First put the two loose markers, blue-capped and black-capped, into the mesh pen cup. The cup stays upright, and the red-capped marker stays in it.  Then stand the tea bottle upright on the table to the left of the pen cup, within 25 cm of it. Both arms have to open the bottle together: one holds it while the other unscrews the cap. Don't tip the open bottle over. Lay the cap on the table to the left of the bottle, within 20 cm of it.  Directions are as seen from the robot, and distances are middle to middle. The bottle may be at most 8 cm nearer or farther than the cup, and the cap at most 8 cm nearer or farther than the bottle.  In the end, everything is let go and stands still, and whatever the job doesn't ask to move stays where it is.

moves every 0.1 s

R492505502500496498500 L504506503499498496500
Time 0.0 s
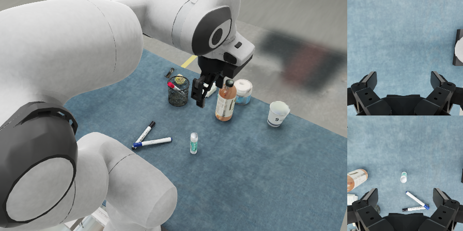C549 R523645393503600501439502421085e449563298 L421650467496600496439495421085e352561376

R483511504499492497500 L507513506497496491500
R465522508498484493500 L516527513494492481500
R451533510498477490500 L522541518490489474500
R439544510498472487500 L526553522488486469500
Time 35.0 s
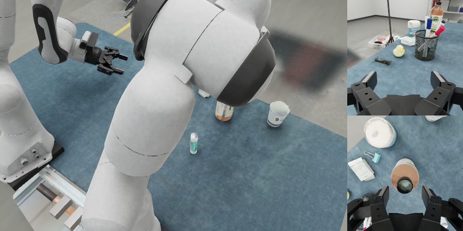C549 R548674444498600500529501404052e509565341 L450698492594534494493500400085e403570442

R501523503
R502515503
R503508503499502498500
R503504502499502497500
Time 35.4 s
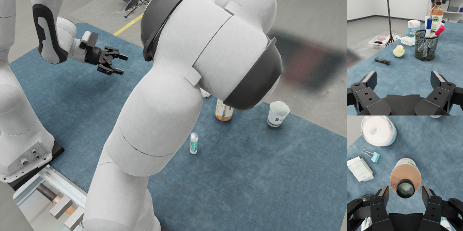C549 R547678444497600501529502404052e512566341 L450698492594534494493500400085e403570442

R504503502499502497500
R504503502499502497500
R503502502
R502502502
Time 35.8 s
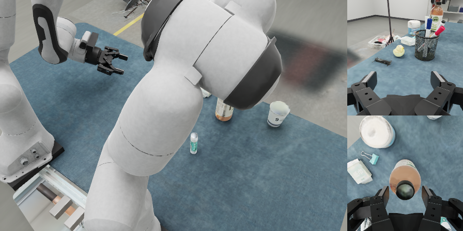C549 R548678444500600500528500404052e512567342 L450698492594534494493500400085e403570442

R502500502
R502500502
hold
hold
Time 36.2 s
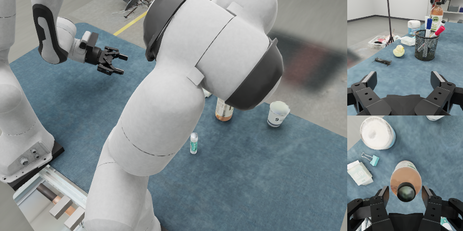C549 R548679445500600500527500404052e513567342 L450698492594534494493500400085e403570442

hold
hold
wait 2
Re486494507
Re474489514
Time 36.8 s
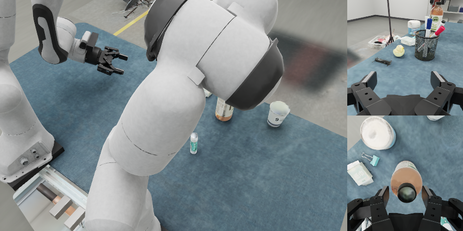C549 R548679445499600500527500404052e512567343 L450698492594534494493500400085e403570442

R499498499e461485521
R499494498e450482523
R500489497500499497500e446482523
R500488497501499497500
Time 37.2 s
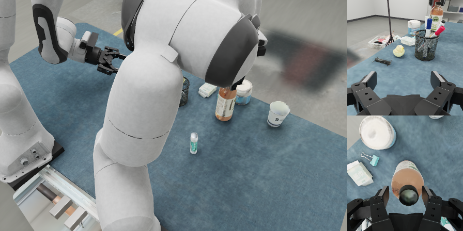C549 R549679446499600499527500404052e503564350 L450698492594534494493500400085e403570442

R498492496
R498502494
R500511493
R500514496
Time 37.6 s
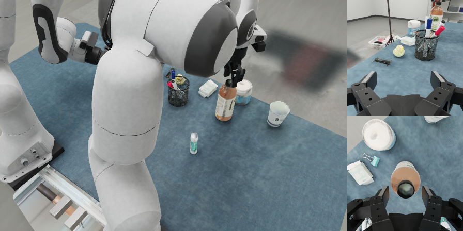C549 R548676444502600500528499404052e496561350 L450698492594534494493500400085e403570442

R499511501
R498506505
R497502508
R499500507
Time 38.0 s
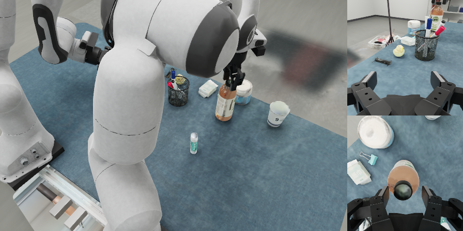C549 R548679444501600500528500404052e496562350 L450698492594534494493500400085e403570442

R501499506
R502499504
R502499503
hold
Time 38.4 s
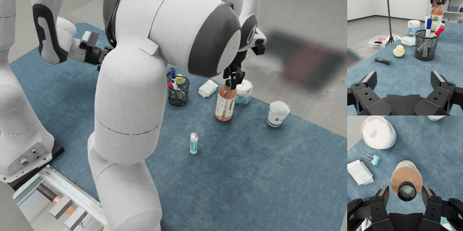C549 R548679445500600501528501404052e497562351 L450698492594534494493500400085e403570442

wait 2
R500499498
R500499497
R500499497
R500499497
R500499497
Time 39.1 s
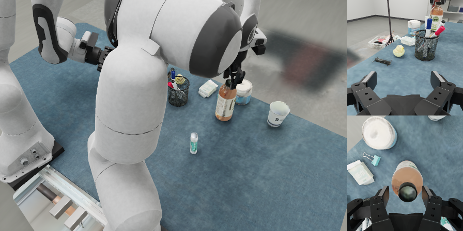C549 R548679445500600501528501404052e498562351 L450698492594534494493500400085e403570442

R500499498
hold
hold
hold
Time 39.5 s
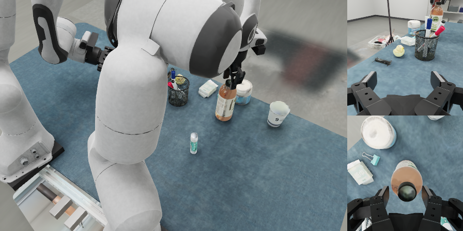C549 R548679445500600500528500404052e498562351 L450698492594534494493500400085e403570442

R501499498500500499460
R501499497500500499460
R501499497500500499460
R501499497500500499460
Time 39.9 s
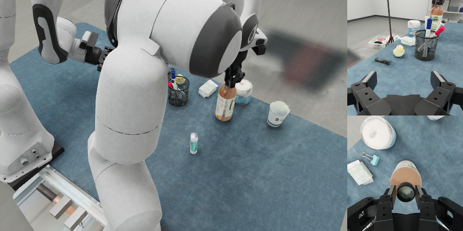C549 R548679445500600500528500404030e498562351 L450698492594534494493500400085e403570442

R501500498500500499469
R500500498500500499472
R499490498500500499472
R499480498500500499472
R489472495500502499490
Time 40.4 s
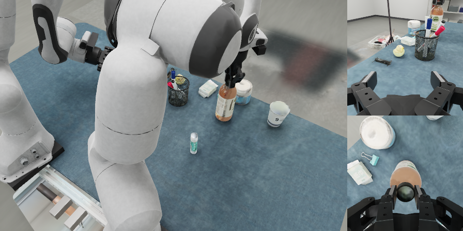C549 R548678444500600500527500404028e497562351 L450698492594534494493500400085e403570442

R479464493500504499490
R457468488501510499490
R439476483501514499490
R424484476500517498490
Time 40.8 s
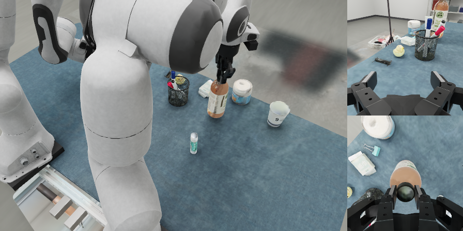C549 R537672443498600500519500402028e487559347 L450698492594534494493500400085e403570442

R417489471500519498490
R416490471500520497490
R418490474501521496490
R420489485502522495490
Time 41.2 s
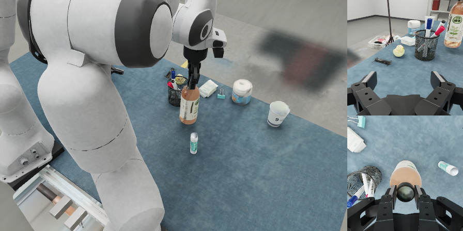C549 R511672436496600497501497400028e470556341 L450698492594534494493500400085e403570442

R421488495503523495490
R424488513503522495490
R426489526503522496490
R433490543504521497490
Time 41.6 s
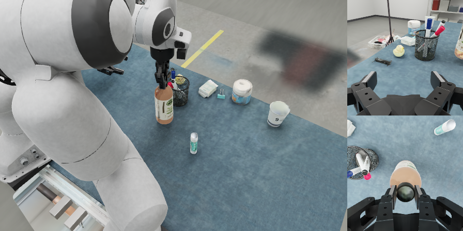C549 R487672438500600496480497402028e459556338 L450698492594534494493500400085e403570442

R439490557504521499490
R454490570504519500490
R468491580504518502490
R483493590504517505490
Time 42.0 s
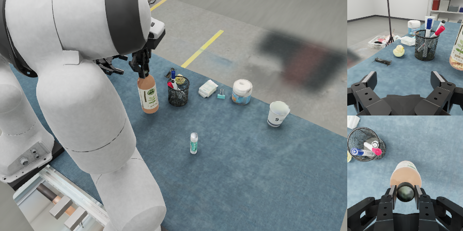C549 R472670452508600498464501407028e466557345 L450698492594534494493500400085e403570442

R492496597503516508490
R497499598502516509490
R498503597500515509490
R496509584499513507490
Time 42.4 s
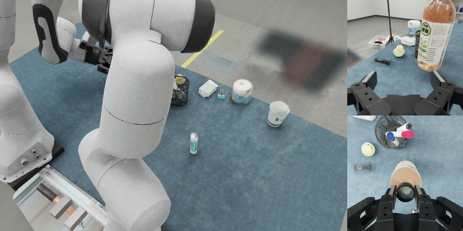C549 R473669476503600501451502413028e489565363 L450698492594534494493500400085e403570442

R495512571499511504490
R494516550499507502490
R495518534500505501490
R496512521
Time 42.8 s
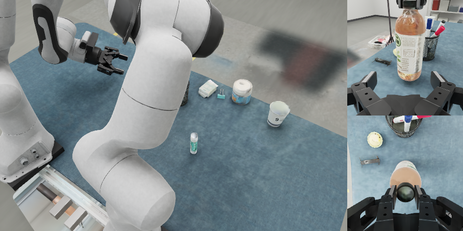C549 R472675488499600499445499416028e496575376 L450698492594534494493500400085e403570442

R498505514
R499499512
R499496512
R499495511
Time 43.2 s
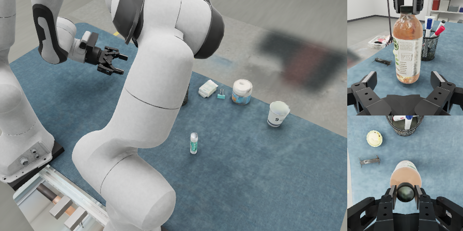C549 R472676489499600500444499417028e496577378 L450698492594534494493500400085e403570442

R498497509
R498499505
R499501502
R501502500
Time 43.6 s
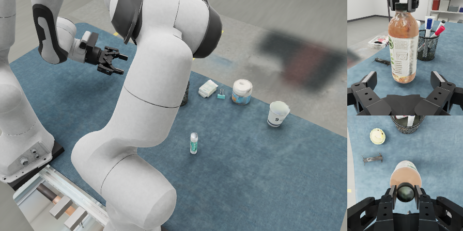C549 R471675491500600500444500417028e496577379 L450698492594534494493500400085e403570442

R502501500
hold
hold
hold
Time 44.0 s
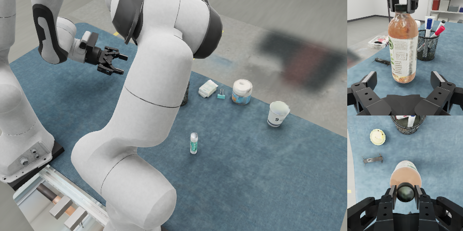C549 R472675492500600500444500417028e496578379 L450698492594534494493500400085e403570442

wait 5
R499502499 L509501500
R499504499 L518503499
R499506499 L532505499
R499508499 L543508500
R499510499 L545511500
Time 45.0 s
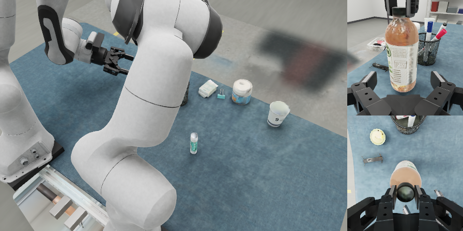C549 R472676492500600500444500417028e496578379 L458697492594533493492501400085e404570442

R500512499 L544513500
R500510499 L537515500
R500508499 L532515501
R500506500 L527514502
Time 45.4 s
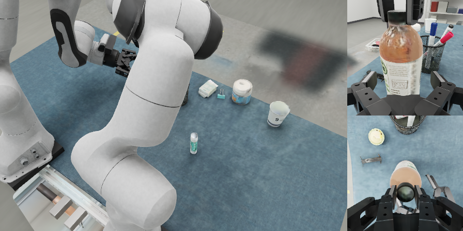C549 R471677491500600499444499417028e496579380 L469699490594533492492501400085e409572441

R500505500 L524513503
R500505500 L517511503
R500505500 L510509503
R500504500 L505508504
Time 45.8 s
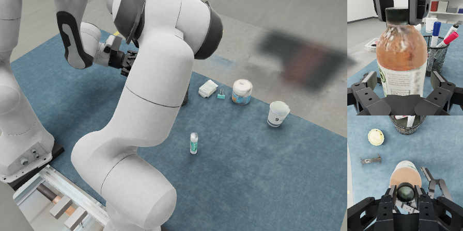C549 R472678491500600499444499417028e496579380 L473701490594533492491500400085e411573441

R499503501 L503507504
R499502501 L502506504
L502505503
L502505502
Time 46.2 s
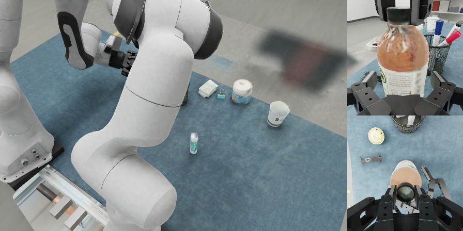C549 R471678491500600500444500417028e496579380 L473702491594534493493500400085e412574441

L502504501
L501502501
hold
hold
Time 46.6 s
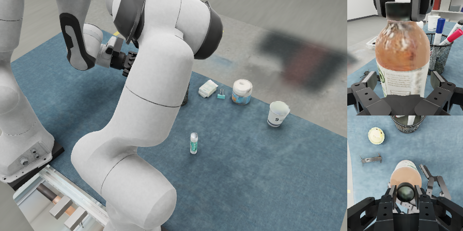C549 R471678491500600500444500417028e496579380 L474703491594534494493500400085e413574441

L499499501
hold
hold
hold
